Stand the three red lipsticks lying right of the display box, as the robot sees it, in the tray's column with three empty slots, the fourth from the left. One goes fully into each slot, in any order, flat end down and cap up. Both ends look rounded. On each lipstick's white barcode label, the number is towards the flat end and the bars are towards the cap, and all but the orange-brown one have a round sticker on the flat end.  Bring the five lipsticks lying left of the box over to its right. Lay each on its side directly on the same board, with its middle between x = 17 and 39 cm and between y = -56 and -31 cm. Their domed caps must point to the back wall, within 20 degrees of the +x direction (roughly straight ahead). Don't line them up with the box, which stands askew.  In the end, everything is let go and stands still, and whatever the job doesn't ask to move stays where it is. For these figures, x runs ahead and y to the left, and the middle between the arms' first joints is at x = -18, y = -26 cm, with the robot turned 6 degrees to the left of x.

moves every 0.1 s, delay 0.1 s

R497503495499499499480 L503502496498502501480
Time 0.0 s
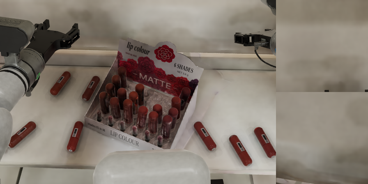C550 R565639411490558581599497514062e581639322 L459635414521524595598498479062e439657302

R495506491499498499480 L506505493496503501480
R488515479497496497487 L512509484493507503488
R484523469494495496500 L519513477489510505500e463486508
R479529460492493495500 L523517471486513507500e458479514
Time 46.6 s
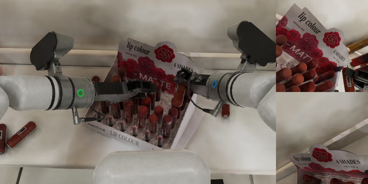C550 R528657390466568565581556484021e588638319 L504650378575551542564427476033e423646312

R560523508497499480490 L436512505504506520507
R557525511496499480490 L435514505504507521500
R553527516495499480490 L436516504503508521500
R550528521494499480490 L437517502503508521500
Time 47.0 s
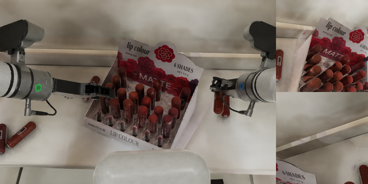C550 R551667393485579560594530485021e597632318 L480655379563567539577449462041e410636313

R543525522495499482490 L440522500502507521500
R537521520496499484490 L442527496500507521500
R525514514497499489490 L443531493499508522500
R515508509498500493490 L443531492500507522500
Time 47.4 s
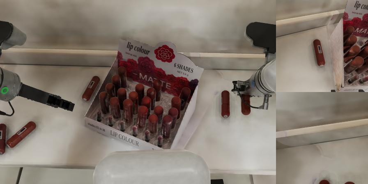C550 R568677400504585553599504486021e597628321 L458665379546582534582476449041e403628312

R506504505499500497490 L449529492500506519500
R501501501 L455526492499506517500
L468517495499504512500
L479510498500501507500
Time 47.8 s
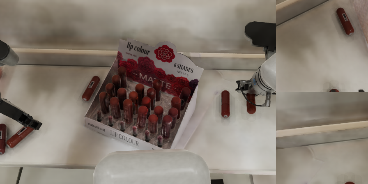C550 R571678402508585552599500485021e597626322 L439676377526591531580497440041e399625309

L490505499500500503500
L496502499
L498500500
L498500500
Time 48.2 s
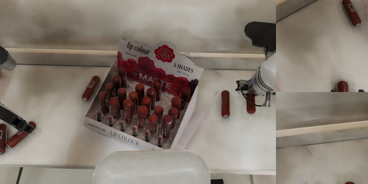C550 R570678402508585552599500486021e597627322 L435678377523592531580501440041e399625308

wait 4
R500503500 L500503501
R500505500 L501506502
R501511500 L503512504
R501516500 L505517505
R501514499 L505515504
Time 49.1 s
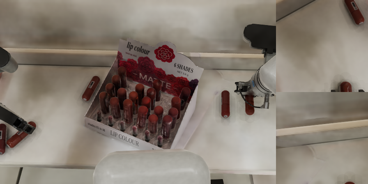C550 R570681402507585552599500486021e597628322 L435681378522592531580501440041e399626308

R501509499 L504510502
R501505500500500499516 L503505501500501500471
R501503500500500499516 L502502500500501500471
R500502500500500500512 L501501501500500500481
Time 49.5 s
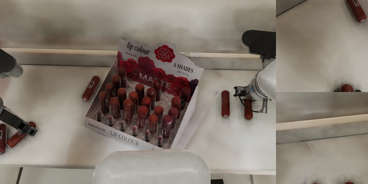C550 R570684402508585552599500486028e596629321 L436684379522592531579501439026e400628308

L501500501500500500492
L501500501500500500492
L501500500500500500492
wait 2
R501496499 L502496500
R500492498 L502491500
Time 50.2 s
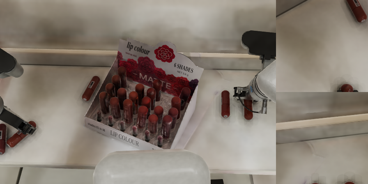C550 R570684402508585552599500486035e596629321 L437684379522592531579501439021e401628308

R494482496501499502500 L510482504500499496490
R488475494501499505500 L518476507499497494490
R478472490502499510506 L533473510497495489490
R469472487503498514506 L544472513497494486490
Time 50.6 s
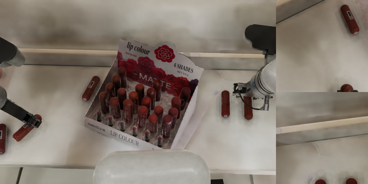C550 R567677399503585552599506486036e597628321 L443677380528591530582494442021e402626312

R461475483504497517500 L552474515497493483490
R459477482504498519500 L556475515496493482490
R456479481504497520500 L558476515496493482490
R455479481504497520500 L559476516497493481490
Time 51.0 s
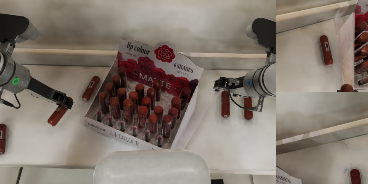C550 R551666394480579558595531490041e598632317 L463667385545585528584471454021e409625320

R454480481503497520500 L559479515497492481490
R454480482503497520500 L559481514496492481490
R454480482503497520500 L560482514497493481490
R454480482503497521500 L559483514498492481490
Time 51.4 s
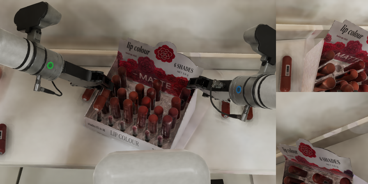C550 R532658387457567561582557496041e595640312 L487659390563572530578446467021e418629325

R458482484502498519500e478526483 L554485512498493483490
R463484485501498517500e478524483 L549486510498494484490
R474488490501498512500 L534490507499496489490
R484492494501499507500 L522493503499498494490
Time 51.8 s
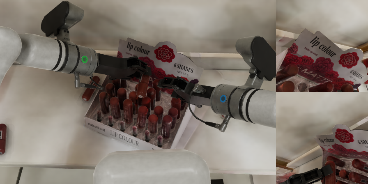C550 R516651382440552562566575501041e588649306 L507653395574558534566429477021e427636326

R493496497501500503500 L510496502
R497498498 L504498501e507503500
Le505503499
hold
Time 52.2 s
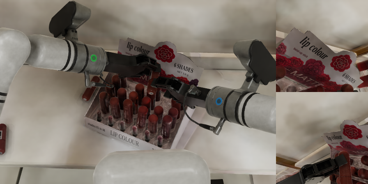C550 R513650381438548562563578502041e586651304 L511652395576555535564426478021e430637327

hold
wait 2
R498502502
R496503504
R492507509
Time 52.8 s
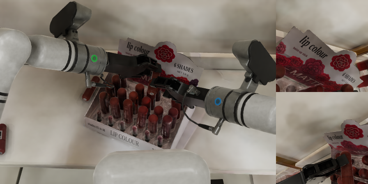C550 R513650381438548562563578502041e586651304 L511652395576555535564426478021e431637327

R488509513
R490507510499500501500e500497505
R493504507e505495505
R498502504500500499471
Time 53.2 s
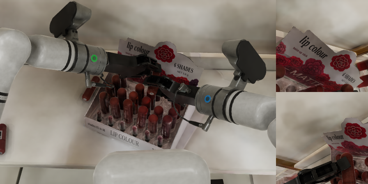C550 R509653385438548562562579501041e584651305 L511652395576555535564426478021e431637327

R499500502500500499471
R499499501500500500481
R500500501500500500492
R500500501500500500492
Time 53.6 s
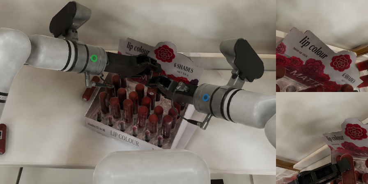C550 R509654386438549562562578501021e585650306 L511652395576555535564426479021e431637327

R500500500500500500492
L500500499500500500514
L500500499500500500511
L500500500500500500508
hold
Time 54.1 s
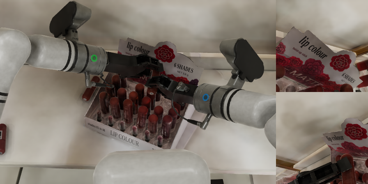C550 R509654386438549562562578501021e585650306 L511652395576555535564426478031e431637327

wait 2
R507502498500500498490 L496498498
R513504497499500495490 L491496496
R530508492497500489490 L476496491500498503500
R543511488495500484490 L465498487500497506500
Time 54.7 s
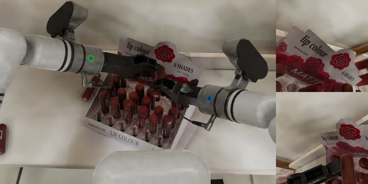C550 R513655384441553561566575499021e588648307 L509651394575556535564426479031e429637326

R556514486494501479490 L450505483501494511511
R562516484494501477490 L441512479500492514511
R564519483494501476490 L435518478500491517507
R563521482494501475490 L433520478500491518500
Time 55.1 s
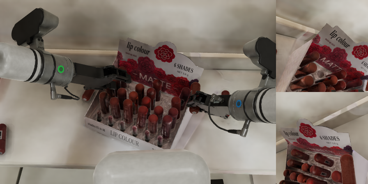C550 R535662377459573554585553492021e598638311 L489654386563566540576437485040e418636320

R561524482494501474490 L433521477499491518500
R559527483495501474490 L433522477498490518500
R551524485496501477490 L434522477497491518500
R545522486496501480490 L434523477496491518500
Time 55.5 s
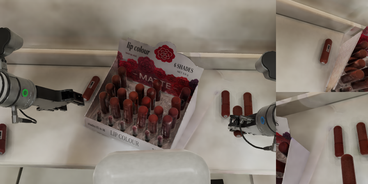C550 R558673369489588547597519487021e605631312 L462663378539580546591458496041e408634311

R531515491497500486490 L434523477495490518500
R520509494498500491490 L435524475494491518500
R510504497499500496490e507490500 L442521478494492516500
R504501499e507489500 L449518481495492514500
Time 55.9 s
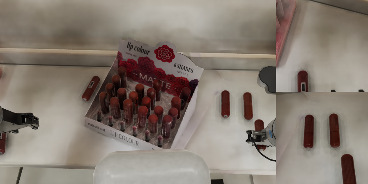C550 R569678365505590543599501486021e606629311 L436673369512589543598482510041e401632303

L465512487497495510500
L478508491498497506500
L490503496499499503500e494494493
L496500499e495494496
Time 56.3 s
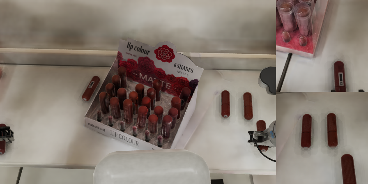C550 R570678365506590543599500486021e608627311 L424677365498592540598495517041e398631299

L498498501
hold
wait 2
R500503500 L500503502
R500505500 L499506503
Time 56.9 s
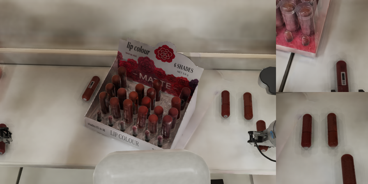C550 R570678365506590543599500486021e608627311 L423677365497592540598496517041e397630298

R500511499 L499513505
R500515499 L499518507
R500513499 L501515505
R500509499 L501510504
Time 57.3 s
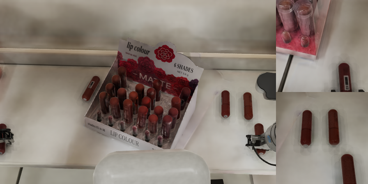C550 R570682365506590543599500487021e608629309 L422682367497592540598496517041e398632297

R500505499500501500516 L501505502501500500471
R501502499499501500516e502497500 L500503500500500500471
R501501500499500500512e502496500 L501501500500500499482
L501501500500500499492
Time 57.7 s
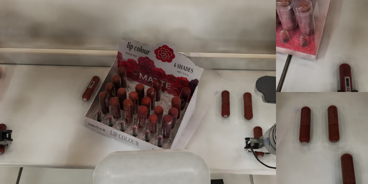C550 R570684365506590542599500486034e608629309 L422684368497591540598496517021e399633296

L501501500500500500492
L500501500500500500492
hold
hold
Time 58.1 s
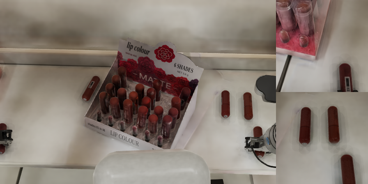C550 R570684365506590542599500486035e608629309 L422684368497591541598496517021e399633296

R500496499 L502496499
R500492498 L502491500
R494483501501500502500 L513482504500502497490
R489477502502500504500 L523476508501503494490
R477473508503500508507 L540474513502506490490
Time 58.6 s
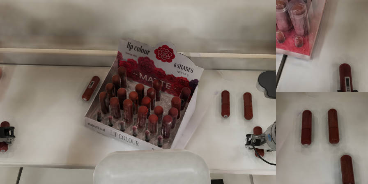C550 R569680364505590542599502485035e608627311 L426680368501592540598492516021e399632300

R468473512503500512507 L552475516503507487490
R459474517504500515500 L561476518503508485490
R454477519505500517500e490500510 L565478517502509484490
R451477519505500518500e489503509 L567478518503509483490
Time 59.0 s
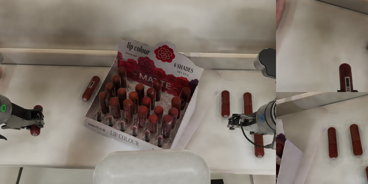C550 R556669370489587548597520485041e605626315 L448671373522589540596473507021e403631309

R453477519505500518500 L567478518503509483490
R452477520505500517500 L567479517503509483490
R452477520504500517500 L567479517503509482490
R451476520505500518500 L568481516503509482490
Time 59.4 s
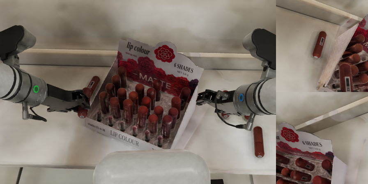C550 R537660379469578555589544487041e600628318 L475662379548579538587451494021e412633317

R452476520505501518500 L568481516503508482490
R457479517504500516500 L562483514502508484490
R461481515504500514500 L554485512502507486490
R473487511503500510500e482512501 L538489508501504490490
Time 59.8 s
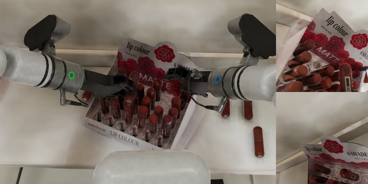C550 R520651388453565560576564490041e593633321 L500656384569564534572432483021e422637322

R482492506502500506500e487509500 L525492505500503494490
R492496503500500503500 L512496503501502497490
R496498500 L504498501
hold
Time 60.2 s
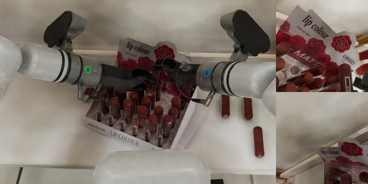C550 R514648391449560562571570492041e589636321 L509653386575559531566427480021e427638324

hold
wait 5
R498502502
R497504505
R493510509
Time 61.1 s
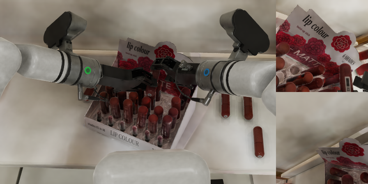C550 R513648391449559562571570492041e588636321 L509653386575558531565427480021e427639324

R490513512
R491511509
R494507506
R496504503500501500470
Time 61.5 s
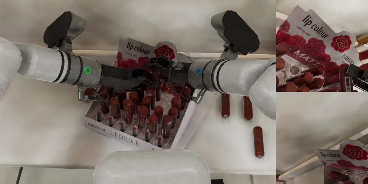C550 R511652395449559562571570492041e586637321 L509653386575558531565427480021e427639323

R498502501500501500470
R498501499500500500481
R499501499500499500492
R499501499500499500492
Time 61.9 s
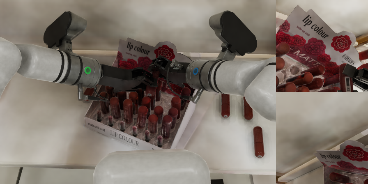C550 R510652396449559562571570491021e585637321 L509653386575558531565427480021e427639323

R499501499500500500492
hold
hold
hold
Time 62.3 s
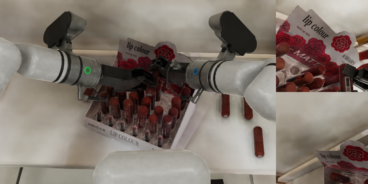C550 R510652396449559563571570491021e585638321 L508653386575558531565427480021e427639323

hold
L501499500500500500514
L501499500500500500511
L500499500500500500508
